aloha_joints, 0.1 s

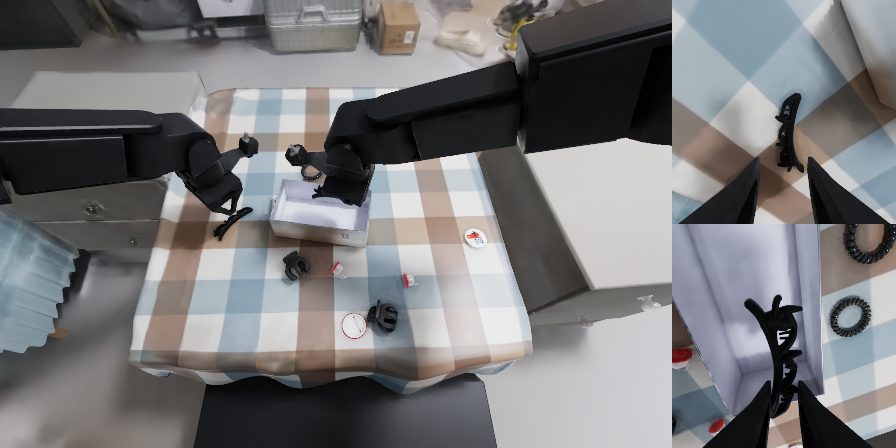R joints -78 12 112 -89 -74 -10 67, 532 1 93, 12 -4 -99, 95 -28 13, 21. L joints 69 -45 -103 91 77 10 -62, 532 243 58, 1 0 -100, -65 -76 0, 36. Torso joints 219. Base. Camera 216 24 545, 49 0 -87, 1 -100 0
[1.197, -0.792, -1.801, 1.590, 1.353, 0.170, -1.079, 0.36, -1.355, 0.213, 1.953, -1.545, -1.292, -0.176, 1.161, 0.21, 0.219, 0.000, 0.000, 0.000]

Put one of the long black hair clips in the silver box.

[1.193, -0.792, -1.801, 1.588, 1.348, 0.169, -1.068, 0.38, -1.355, 0.210, 1.957, -1.545, -1.285, -0.174, 1.152, 0.00, 0.219, 0.000, 0.000, 0.000]
